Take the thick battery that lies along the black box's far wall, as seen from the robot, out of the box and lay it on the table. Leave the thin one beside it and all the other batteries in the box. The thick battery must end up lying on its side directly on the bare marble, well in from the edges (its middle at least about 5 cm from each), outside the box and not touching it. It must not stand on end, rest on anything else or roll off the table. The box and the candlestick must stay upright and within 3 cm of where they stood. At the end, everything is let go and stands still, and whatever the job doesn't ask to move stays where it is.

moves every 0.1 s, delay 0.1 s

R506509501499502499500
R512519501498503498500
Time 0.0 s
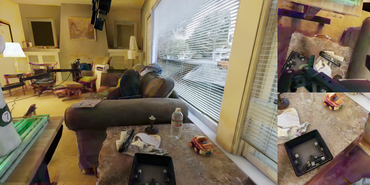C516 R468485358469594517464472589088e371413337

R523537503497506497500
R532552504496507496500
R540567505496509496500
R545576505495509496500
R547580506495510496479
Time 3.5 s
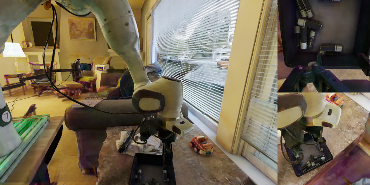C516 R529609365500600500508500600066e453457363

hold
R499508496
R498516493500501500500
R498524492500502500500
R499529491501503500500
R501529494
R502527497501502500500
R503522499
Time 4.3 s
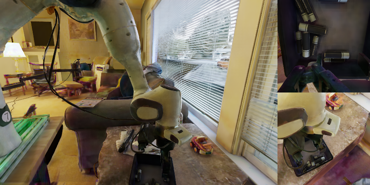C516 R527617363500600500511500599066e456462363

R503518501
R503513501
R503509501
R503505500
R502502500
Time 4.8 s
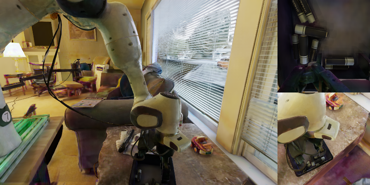C516 R528623363500600499512501599066e458467364

hold
hold
hold
hold
hold
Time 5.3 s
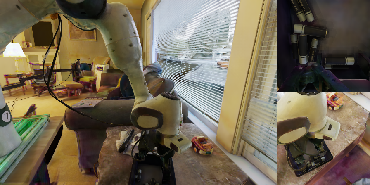C516 R528623363501600500512500599066e458467363

hold
hold
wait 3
R500500499500500500460
R500500499500500500460
R500500499500500500460
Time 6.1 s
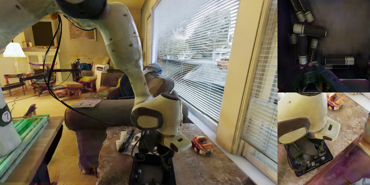C516 R528623363501600501513499599059e458467362

R500500499500500500460
R500500499500500500460
R500500499500500500460
R500500499500500500460
hold
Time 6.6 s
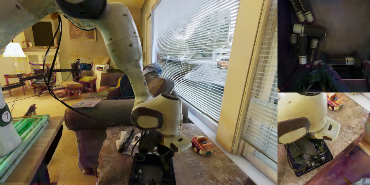C516 R528623363501600501513499599050e458467362

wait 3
R498494500
R497489500
R495476501
R494464501
R492454501
R489450500
R486456499
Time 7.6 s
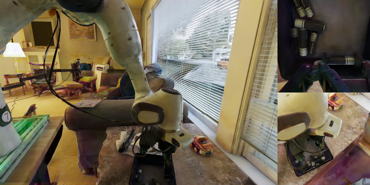C516 R530617363503600502513498599050e457463362

R483464499499499504490
R483476499498499504490
R484485499498499504490
R485490499498499504490
R486493499498499503490
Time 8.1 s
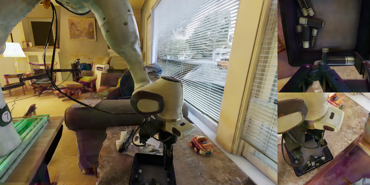C516 R530608363503600502513497599050e453455361

R487492498498499503490
R488492499498499503490
R490492499498499503490
R493493500
R497496500
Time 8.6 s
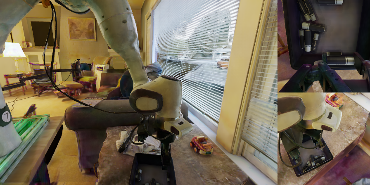C516 R527607363501600501512499599050e452454362

R499499499
hold
R501502499
R501502500
R502502501
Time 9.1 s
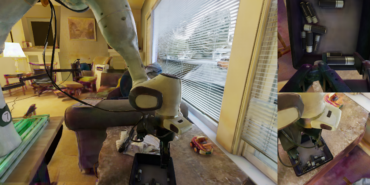C516 R526606363500600500511500599050e451453363

R502502501
R502502501
R502502501
R502502501
R502502501
R491502502
R480502503
R459502506
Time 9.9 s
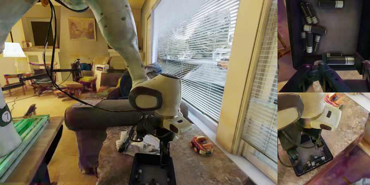C516 R525606363499600500512500599050e451452363

R443499508
R429495510
R421491511501501497490
R420488510502502497490
R422487509502502497490
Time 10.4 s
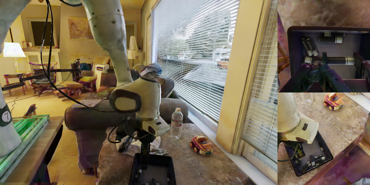C516 R505610365498600499511501599050e448448364

R430493506501501498490
R438500504
R456512502501501497490
R470523500501502497490
R485529498501502497490
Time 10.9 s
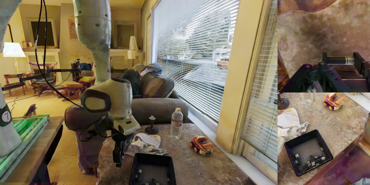C516 R481611369498600500510500599050e445444365

R495534496500502497490
R501533497500502497490
R506530499501502497490
R508523501501501497490
R509518501
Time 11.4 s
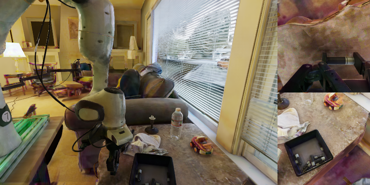C516 R476621368498600500512500599050e451452364

R508511500
R508507501
R507504500
R506502500
R506502500
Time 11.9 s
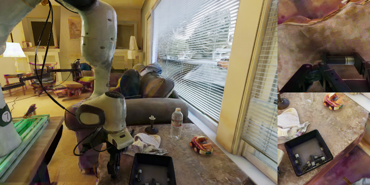C516 R477624368498600500512500599050e453456364

R506502500
R504502499
R503502499
R502501499
hold
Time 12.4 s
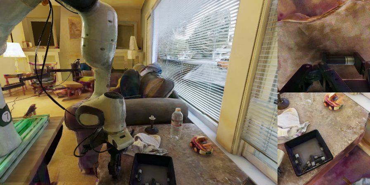C516 R478625368501600501512499599050e454457363

hold
hold
R499500500500500501519
R499500500500500501519
R499500500500500501519
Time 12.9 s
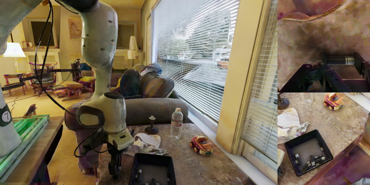C516 R479625368501600501512499599053e454457363

R499500500500500501512
hold
hold
hold
hold
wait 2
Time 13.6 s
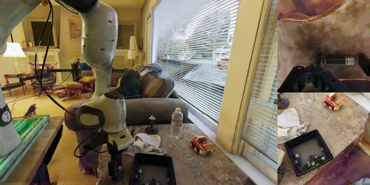C516 R478625368501600501512499599069e454457363

hold
hold
R500491499
R500483499
R500464499500500500520
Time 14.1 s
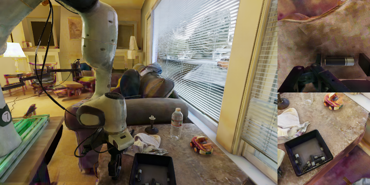C516 R478625369500600501512499599069e453456363

R499447498499500500520
R497435497499500500517
R493430498499500500508
R490438498
R488449497
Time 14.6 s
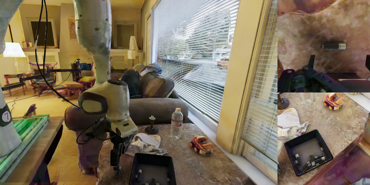C516 R481610369500600501512499599088e446444363

R488466496
R489479496
R491489496
R492493496
R493495496
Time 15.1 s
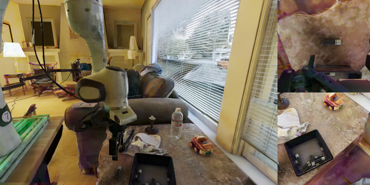C516 R480601369500600501511499599088e437435363

R494494497
R495494498
R497495500
R499496500
R500498500
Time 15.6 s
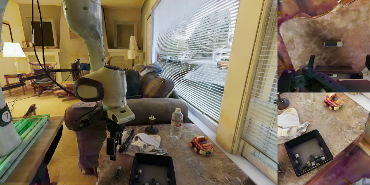C516 R478600368500600501512499599088e436434364

hold
hold
hold
hold
hold
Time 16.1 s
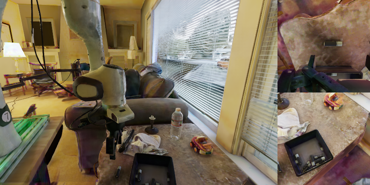C516 R478599368500600501513499599088e435433364

hold
hold
hold
hold
hold
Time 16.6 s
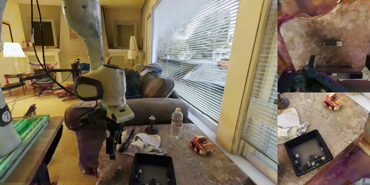C516 R478599368500600501513499599088e435433364

hold
hold
hold
hold
hold
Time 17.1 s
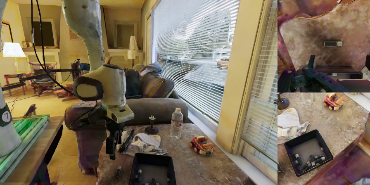C516 R478599368500600501513499599088e435433364

done
